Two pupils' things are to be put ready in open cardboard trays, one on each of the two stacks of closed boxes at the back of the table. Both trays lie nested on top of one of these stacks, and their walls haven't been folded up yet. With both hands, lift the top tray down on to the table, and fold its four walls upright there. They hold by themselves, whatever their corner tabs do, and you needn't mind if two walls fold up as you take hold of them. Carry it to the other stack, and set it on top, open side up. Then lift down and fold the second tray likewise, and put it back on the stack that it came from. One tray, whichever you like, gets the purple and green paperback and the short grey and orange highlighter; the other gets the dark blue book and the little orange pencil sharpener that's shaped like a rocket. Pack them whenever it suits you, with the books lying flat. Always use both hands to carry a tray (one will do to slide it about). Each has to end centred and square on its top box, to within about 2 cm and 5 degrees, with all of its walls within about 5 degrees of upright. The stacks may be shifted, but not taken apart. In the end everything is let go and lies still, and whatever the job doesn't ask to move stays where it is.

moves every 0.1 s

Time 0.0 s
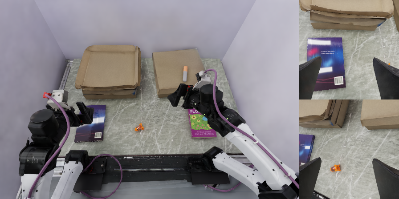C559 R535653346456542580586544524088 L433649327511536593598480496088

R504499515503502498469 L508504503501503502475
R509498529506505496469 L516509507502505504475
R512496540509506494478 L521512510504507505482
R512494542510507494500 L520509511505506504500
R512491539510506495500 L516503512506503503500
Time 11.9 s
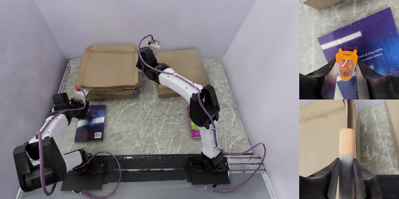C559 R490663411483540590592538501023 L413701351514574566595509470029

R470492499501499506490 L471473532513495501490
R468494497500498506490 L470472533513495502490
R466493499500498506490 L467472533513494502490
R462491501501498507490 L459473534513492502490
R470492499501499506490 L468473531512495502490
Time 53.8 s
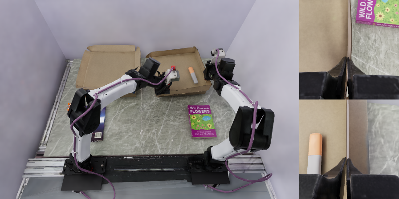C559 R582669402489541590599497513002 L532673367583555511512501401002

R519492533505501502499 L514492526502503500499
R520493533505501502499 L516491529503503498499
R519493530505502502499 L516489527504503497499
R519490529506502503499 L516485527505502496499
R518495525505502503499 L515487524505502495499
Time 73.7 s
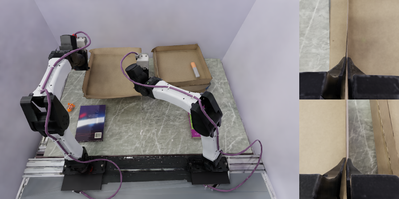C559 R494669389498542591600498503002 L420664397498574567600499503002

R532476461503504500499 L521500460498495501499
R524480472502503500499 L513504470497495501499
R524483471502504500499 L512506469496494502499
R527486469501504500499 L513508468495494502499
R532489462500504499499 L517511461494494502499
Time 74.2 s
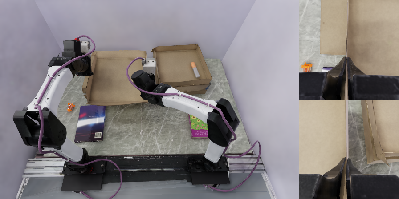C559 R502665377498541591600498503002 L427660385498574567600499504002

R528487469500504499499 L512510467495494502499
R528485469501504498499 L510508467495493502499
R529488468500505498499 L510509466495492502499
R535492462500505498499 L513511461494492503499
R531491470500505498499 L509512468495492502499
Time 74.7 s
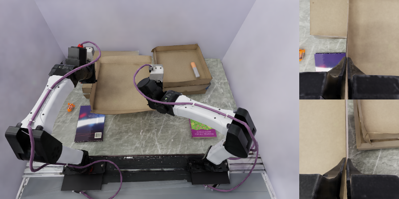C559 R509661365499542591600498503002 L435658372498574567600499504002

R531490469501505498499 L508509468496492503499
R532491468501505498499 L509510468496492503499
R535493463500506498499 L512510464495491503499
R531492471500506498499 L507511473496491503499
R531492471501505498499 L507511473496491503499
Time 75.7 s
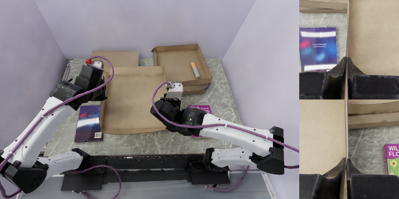C559 R526657340500542591600497502002 L451654347500574567600496504002

R528502473500504500499 L508518476496493505499
R528502474500504501499 L509519477496493505499
R528503471500505501499 L511520475496493505499
R528501471501505502499 L512519474497493504499
R520501474502504506499 L516517480499494502499
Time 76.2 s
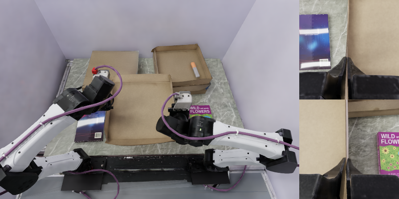C559 R533658329500544590600497502002 L458655336501575566600496503002

R512500477502503510499 L522516486502496499499
R501510481503501512499 L526526492503498498499
R491520484502499514499 L530535496503500496499
R487532490502499513499 L526545501503500496499
R484536495501500513499 L523550507503500496499
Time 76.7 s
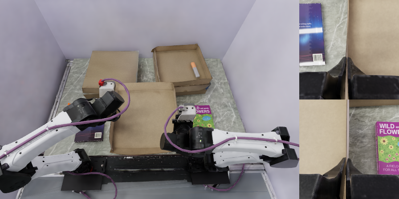C559 R536668322498544590600497503002 L462665330501575566600497502002

R482527499502501514499 L521542510503499495499
R481527500502501514499 L519542510503499496499
R480529500502500514499 L517543510503499496499
R479525500502500514499 L516539509503499496499
R479526500502499512499 L514541508503500497499
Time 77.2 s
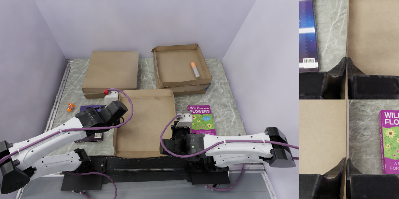C559 R537683322499544590600497503002 L463680330501575566600497502002

R479526500502498510499 L512543507502500498499
R479520500502498510499 L511536506
R479518502502498510499 L510534508501501499499
R480515505502497509499 L510532510
R481509505502497509499 L510527510
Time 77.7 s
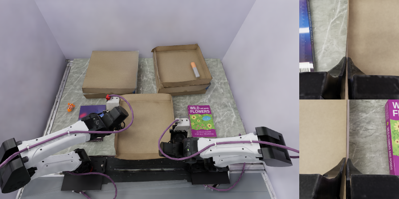C559 R537694322498543590600497504002 L463691331501575566600497502002

R480507507502498508499 L511527512
R479505508502498509499 L509524512501502500499
R479503507501498509499 L509523511
R483503506501498508499 L508521509500501500499
R486500504500499507499 L506519506499501500499
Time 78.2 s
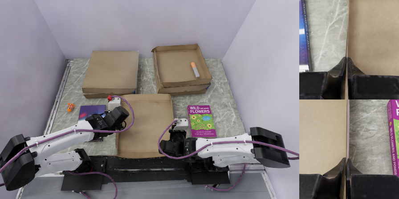C559 R537698325498542591600497503002 L463696333500575566600498502002

R487501503500499506499 L504520504498501501499
R489502502500499505499 L502520502
R491503502499500505499 L501521501497500502499
R493503502499500504499 L499521500497500503499
R495504502499500503499 L498522500497500503499
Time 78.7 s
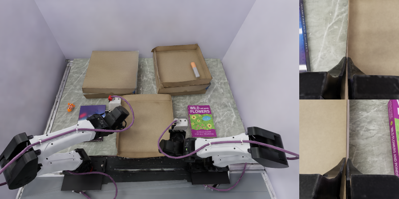C559 R537700325499542591600496503002 L463698334501575566600498502002

R494503502499500503499 L498520500497500503499
R493501501500499503499 L497519499498500503499
R493500501500499503499 L497517499498500504499
R493499501500499503499 L497516499498500504499
R494498501500499503499 L498515499498500504499
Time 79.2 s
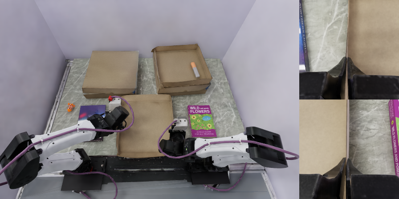C559 R538701325499542591600496503002 L463699334501576566600497502002

R493498501500499503499 L498515499498500504499
R493498500499499504499 L497514498498500504499
R492497500500500504499 L496511497498500503499
R493497500500500504499 L496506498
R494497501500500504499 L497502499
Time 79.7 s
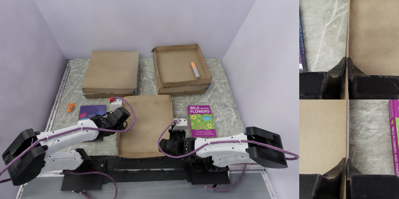C559 R538701326499543590600496503002 L463702334500577564600499502002

R494497501500500504499 L497502499
R494497500500500504499 L497502499
R494497500500500504499 L498502499
R494497500500500504499 L498502499
R494497500500500504499 L498502499
R495497500500500504499 L498502499
R495497500500500504499 L498501499
R495497500500500503499 L498501499
R495497500500500503499 L498502499
R495497500500500503499 L498501499
R495497500500500503499 L498501499
R495497500500500503499 L498501499
R495498500500500503499 L498502499
R495498500500500503499 L498501499
R495498500 L498501499
R495498500 L498501499
R495498500 L498501499
R496498500 L499501499
R496498500 L499501499
R496498500 L499501498
R496498500 L499501499
R496498500 L499501499
R496498500 L499501498
R496498500 L499501498
R496498500 L499501498
R496498500 L500501498
R497499500 L500501498
R497499500 L500501498
R497499500 L500501498
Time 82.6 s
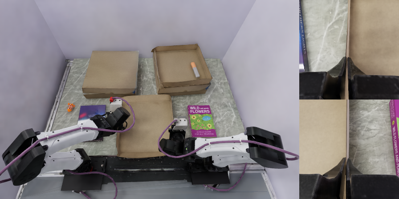C559 R537701326499543590600497503002 L463702334499576565600500502002

R497499500 L500501498
R495501503 L502503503500500499499
R492503506500498502499 L504504507501501499499
R493505508 L503505509
R495507509 L503507510
R500500500500500500499 L500500500500500500498
R500500500500500500499 L500500500500500500498
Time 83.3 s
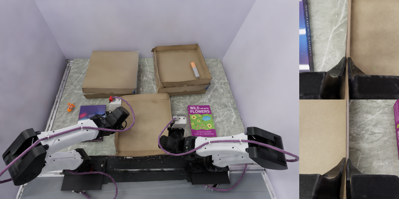C559 R535700328497542590600500503002 L460702336495575566600504503003

L502499499
L502500499
L502500498
R499503501500499500499 L504503500
R496506502 L506506502500501498498
R496507503 L505508503
R496509505 L505509504
R497509506 L505509506
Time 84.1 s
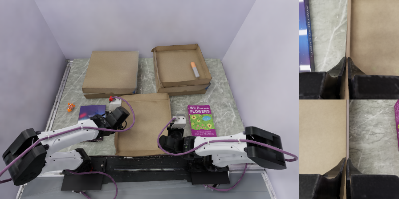C559 R535701328497542591600500503002 L460702336494574566600505503003

R500500500500500500499 L500500500500500500498
R500500500 L500500500500500500498
L501497495
L501499495
L501499495
L501499495
L501499495
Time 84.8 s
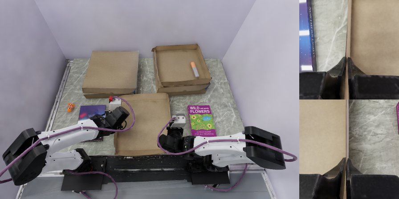C559 R534701329497542590600501503002 L459702336493574567600506503003

R499503500500499500499 L502502497
R496506501 L504504498500501498498
R497507503 L504506500
R497508504 L504507501
R497508506 L504508503
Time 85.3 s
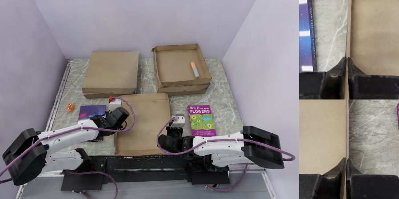C559 R534701329497542591600500503002 L459702336493573567600507503003

R497507507 L504508504
R498508508500498501499 L505509505
R499508509 L505510506499501498498
R500500500500500500499 L500500500500500500498
R500500500500500500499 L500500500500500500498
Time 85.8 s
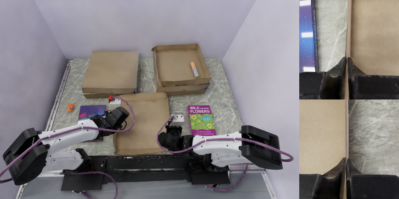C559 R533702331496542590600500504002 L458702337491572569600509504003

hold
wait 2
R503502496 L503500496499500497498
R506503493500501499499 L505499492499500494498
R504505491 L508499492500500492498
R502505491500499499499 L511498492500500490498
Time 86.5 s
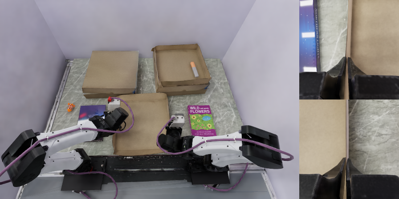C559 R532702329495542591600504503002 L457702336491572569600508505003

R505508493500499496499 L513500494500501490498
R507512494500498494499 L513502496500501490498
R507513496499498494499 L514503498500501490498
R507515497499497493499 L514505499499501491498
R507513500499497494499 L514505501498501492498
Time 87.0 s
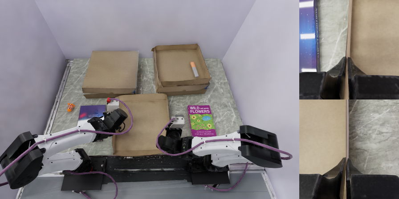C559 R532702328496542591600504503002 L457702336492571570600507505003

R507513502500497494499 L514505503498501492498
R507512504500497494499 L514505505498501492498
R507511506500497494499 L515505506498502492498
R507511506500498494499 L516505508499502491498
R507511507500498495499 L516505510499502491498
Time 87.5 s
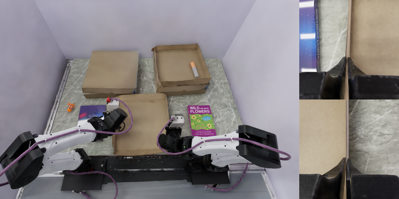C559 R532703330495542591600504504002 L457702337492571570600507505003

R508511507500498495499 L516506510499502491498
R508511507500498495499 L516506511499502492498
R500500500500500500499 L500500500500500500498
R500500500 L500500500
hold
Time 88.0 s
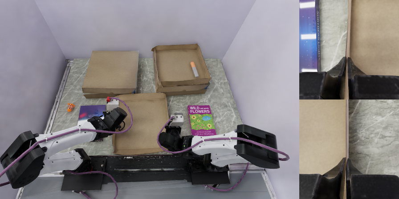C559 R531704331494542591600504505002 L456702337491570571600507506002

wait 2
R501500500 L503499500499501498498
R501500501500499498499 L505498500499502496498
R500499502 L506497502499503494498
R499499503 L507495504499503493498
R500500505 L506495506499502493498
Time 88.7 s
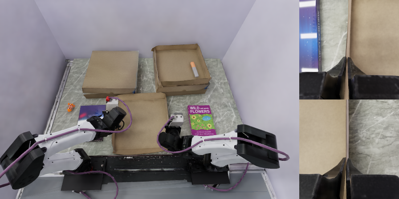C559 R531703331494542591600505505002 L456702338492571570600506506003

R501502506500499497499 L506495508500502493498
R502504507500499496499 L507495509501502493498
R503506508500499495499 L508494510501502494498
R504507508500499494499 L510494511502502494498
R505507509500499494499 L510494511502502495498
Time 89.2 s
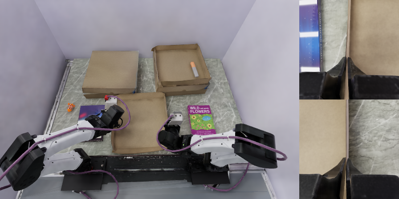C559 R530703333493542591600505505002 L455702339492572569600505506002

R505507509500500494499 L511494513502502495498
R506507509500500494499 L512494514502503494498
R506508509500500494499 L512494515502503494499
R506508509500500494499 L512495515502502494499
R500500500500500500499 L500500500500500500499
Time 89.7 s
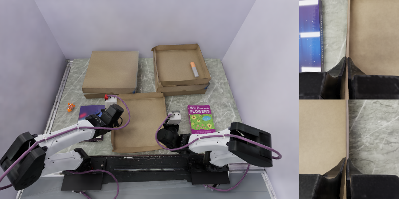C559 R529705335493542590600503506002 L454702340492572569600506506002

R500500500 L500500500
L501500494
R502499501 L501500494
R502499501 L500500495
R502499501 L500500495
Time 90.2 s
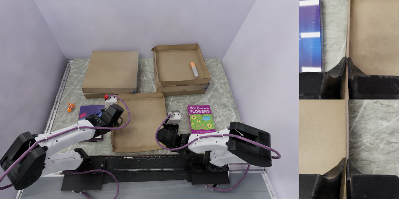C559 R529705335493542590600503506002 L454702340491572569600506506002

R502500501 L500500495
R502500501 L500498495
R502500502 L500496496
R503501503 L501494498
R504501504 L502492500
R504501505 L502492502
R503501506 L502492504
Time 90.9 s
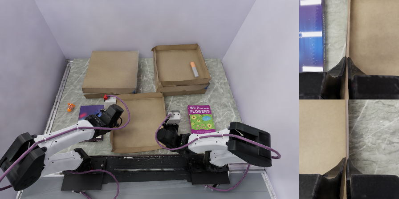C559 R528705335492542590600505506002 L453702339490572569600507507002

R503501507 L503492505
R503501508 L504492507
R504501509 L505492508
R504502509501500497499 L505492510
R505502509501500497499 L506491511
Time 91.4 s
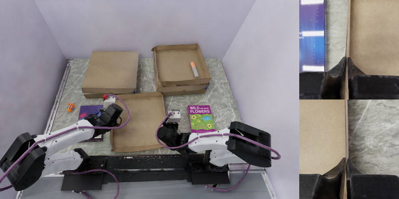C559 R527704336491542590600507507002 L452702340489572568599507508002

R505503509501500496499 L506491512
R506503509501501496499 L507491512
R506504508501501495499 L507491513501503498498
R507504508501501495499 L508491513501503498498
R507504509501501495499 L508491514502503498498
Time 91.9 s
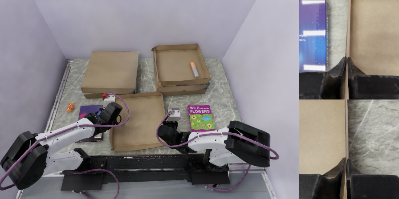C559 R527704338490542590599508507002 L452702341489573568599507509002

R507504509501501495499 L508491514502503498498
R507504509501501495499 L508491514502503498498
R507504508501501495499 L509491514502503498498
R508503508501501495499 L509491515502502498498
R508503508501501495499 L509491514502503497498
